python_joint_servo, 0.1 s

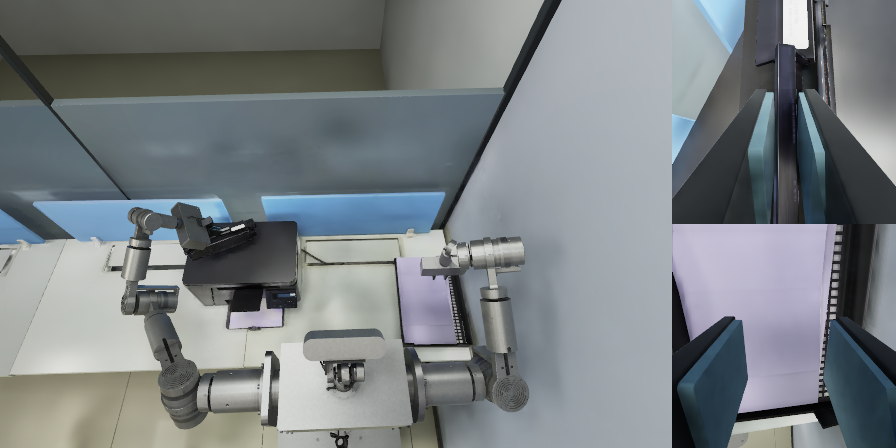R joints 28 95 69 92 32 25 -31, 410 -394 222, 9 -14 -99, -6 -99 14, 33. L joints -151 -56 117 -77 -76 95 42, 536 422 384, 28 -53 -80, -92 -39 -6, 9. Camera -103 21 1447, 53 -2 -85, -3 -100 0
right.servo_j([0.489, 1.660, 1.200, 1.610, 0.563, 0.444, -0.535])
right.gripper.move(0.033)
left.servo_j([-2.633, -0.970, 2.043, -1.351, -1.324, 1.661, 0.738])
left.gripper.move(0.009)

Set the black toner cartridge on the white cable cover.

right.gripper.move(0.034)
left.servo_j([-2.657, -1.048, 2.119, -1.368, -1.278, 1.628, 0.602])
left.gripper.move(0.000)
